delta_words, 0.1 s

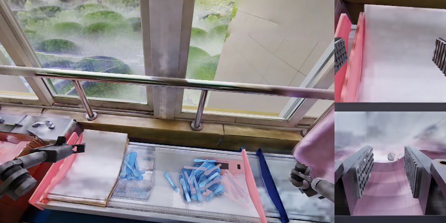R 820 856 328, 81 58 13, -16 0 99, 32. L -419 647 439, 3 69 72, 100 1 -4, 81. Base. Camera 809, 2 69 72, 100 -3 0

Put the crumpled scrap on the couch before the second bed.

R right 1 down 3 away 2 tipaway 0 open 1 L right 0 tipaway 0 B500500500
